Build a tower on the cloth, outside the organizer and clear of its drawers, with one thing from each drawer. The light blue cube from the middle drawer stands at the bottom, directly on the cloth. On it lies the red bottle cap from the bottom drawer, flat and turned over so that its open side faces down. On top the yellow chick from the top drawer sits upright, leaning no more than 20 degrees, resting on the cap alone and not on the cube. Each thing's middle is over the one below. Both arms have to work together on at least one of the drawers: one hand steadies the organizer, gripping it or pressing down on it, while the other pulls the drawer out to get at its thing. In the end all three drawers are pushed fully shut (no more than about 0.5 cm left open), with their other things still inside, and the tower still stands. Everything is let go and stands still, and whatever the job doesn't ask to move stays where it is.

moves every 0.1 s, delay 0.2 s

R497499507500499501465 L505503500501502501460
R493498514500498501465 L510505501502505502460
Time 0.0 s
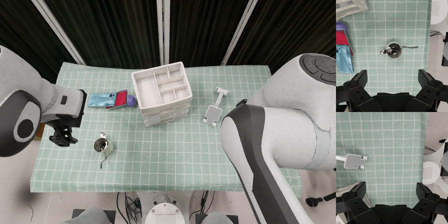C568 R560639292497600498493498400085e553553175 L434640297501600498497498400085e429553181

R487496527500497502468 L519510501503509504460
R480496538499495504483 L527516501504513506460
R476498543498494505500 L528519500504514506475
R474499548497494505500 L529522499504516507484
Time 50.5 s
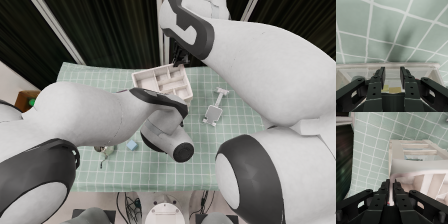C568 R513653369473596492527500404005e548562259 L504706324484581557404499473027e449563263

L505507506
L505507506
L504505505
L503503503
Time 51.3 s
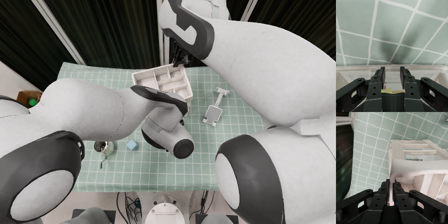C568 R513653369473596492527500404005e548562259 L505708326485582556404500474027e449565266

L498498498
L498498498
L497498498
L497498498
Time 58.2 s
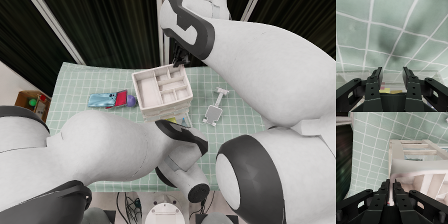C568 R514653369473596492527499404005e548561259 L513708295483581556404499472035e457561256

L507483475499500500481
L504471476498500501481
L498456486498501502482
L494445495498503503500
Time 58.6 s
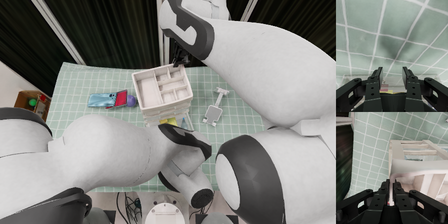C568 R514653369474596492527500404005e548561259 L516706291484582555404499472026e457560253

L484447510498503503500
L475454521498503503500
L467471529497503503500
L464487531496502503500
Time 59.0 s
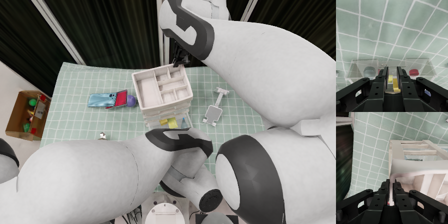C568 R514653369474596492527500404005e548561259 L516692291482582554404497472016e453553242

L470499524495502502500
L474512522494502502500
L479519520495503501500
L484520517496503501500
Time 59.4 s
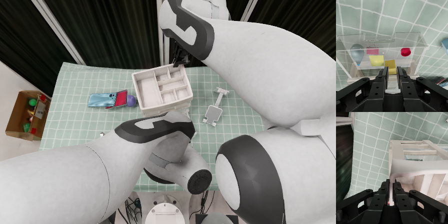C568 R514653369474596492527500404005e548561259 L507686302479582554404494472016e448549235

L490527511495503500500
L496531506495503500500
L501531504495503499500
L505529504496502498500
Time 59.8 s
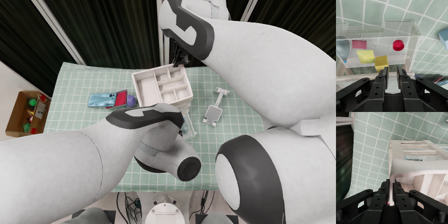C568 R514653369474596492528500404005e548561259 L500689308477582553404491473016e447550238

L506526504497501498500
L507522504498501498500
L507520503498501498500
L507519503
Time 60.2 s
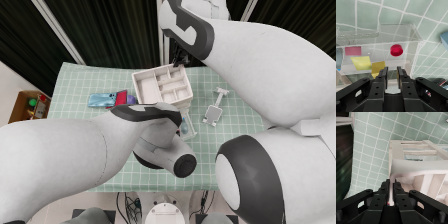C568 R514653369474596492528500404005e548561259 L498694309478583551404490474016e447552244

L507519502
L507519502
L506517501
L506514501
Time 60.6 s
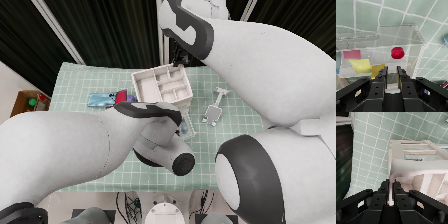C568 R514653369474596492528500404005e548561259 L498697310478583551404490475016e447553247

L506512501
L507510501
L507509501
L506509500
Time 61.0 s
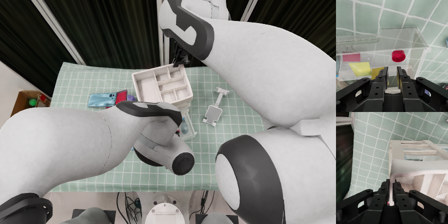C568 R514653369474596492528500404005e548562259 L498698310478584551404490475016e448554249

L505509500
L504507499
L503504500
hold
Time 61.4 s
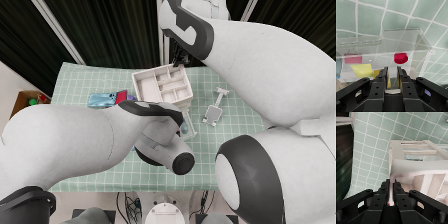C568 R514653369474596492528500404005e548562259 L499700310479584550404491475016e448555251

hold
L500497500
L499497500
L498498500
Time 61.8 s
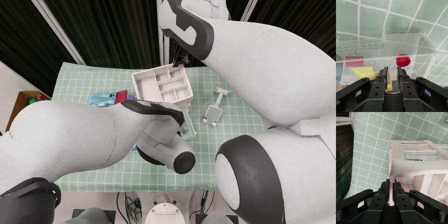C568 R514653369474596492528500404005e548562259 L500701310479584550404491475016e448556253

L498498500
L498498500
L498497499
L499497499
L499497499
L499497499
L499497499
L498498499
L498499499
L498499498
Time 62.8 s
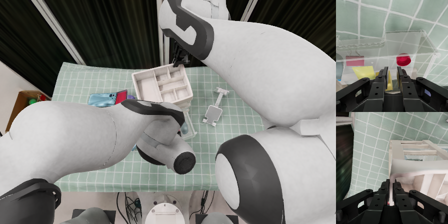C568 R514653369474596492528500404005e548562259 L500701310480584550403491475016e448556252

L498500498
L498500498
hold
hold
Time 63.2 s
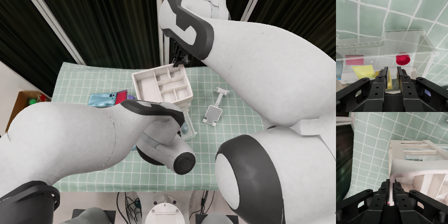C568 R514653369474596492528500404005e548562259 L500701310479584551403491475016e448556252

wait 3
L499502500
L498503500499499501500
L495504499
L493505499499499502500
L493505499
L494505500499499502500
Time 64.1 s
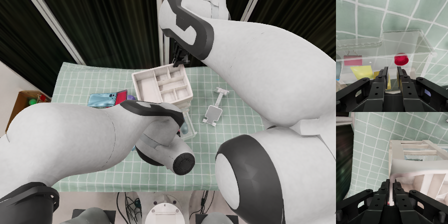C568 R514653369474596492528500404005e548562259 L499701310479584550404491475016e448556252

L496505500
L498506501
L499509500
L499512500
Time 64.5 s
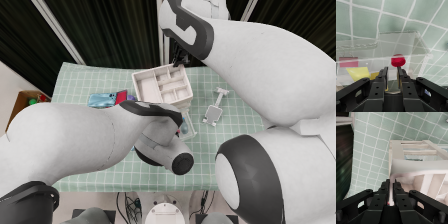C568 R514653369474596492528500404005e548562259 L498701310478584550404490475016e448556252

L500513500
L501514501
L502515501
L502514501
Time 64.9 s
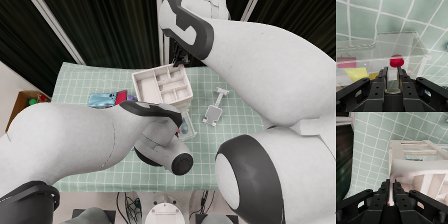C568 R514653369474596492528500404005e548562259 L497702309477584550404490474016e448556252

L503513502
L503512502
L503510503
L504510503
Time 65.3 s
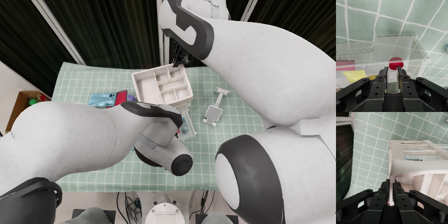C568 R514653369474596492528500404005e548562259 L497703309477584550404489474016e448556253

L504510503
L504509503
L505507503
L504505503
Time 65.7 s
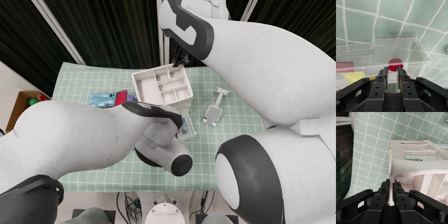C568 R514653369474596492528500404005e548562259 L496704309477584550404489474016e449557254

L503502503
L501499502
L500497500
L499497499
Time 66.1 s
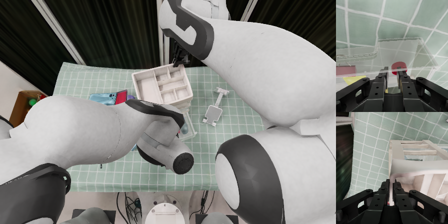C568 R514653369474596492528500404005e548562259 L498706310477584549404489474016e449559257

L499497499
L498497499
L498497499
L498497499
L498497499
L498497499
L498497499
L498497499
L498497499
L498498499
L499499498
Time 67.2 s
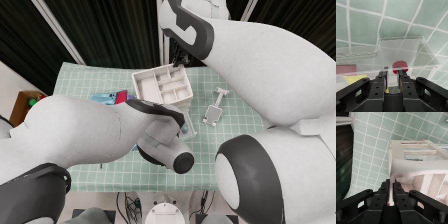C568 R514653369474596492528500404005e548562259 L498706310477584549404489474016e449559256

hold
hold
hold
hold
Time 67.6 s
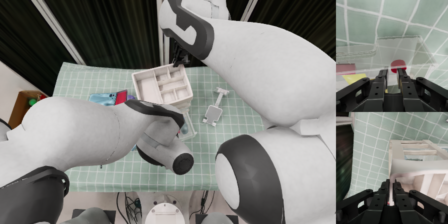C568 R514653369474596492528500404005e548562259 L497705310477584550404489474016e449558256

hold
L501501500500499500484
L501500500500499500484
L501501500500499500485
hold
